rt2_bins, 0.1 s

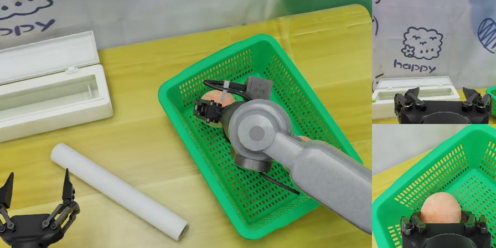R 542 -126 51, 51 7 -86, -28 -93 -25, 75. L 413 203 236, 95 -15 -27, -14 -99 6, 89. Camera 121 23 1091, 36 -7 -93, -20 -98 0

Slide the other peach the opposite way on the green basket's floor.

0 128 128 126 128 128 128 48 129 129 127 115 132 136 0
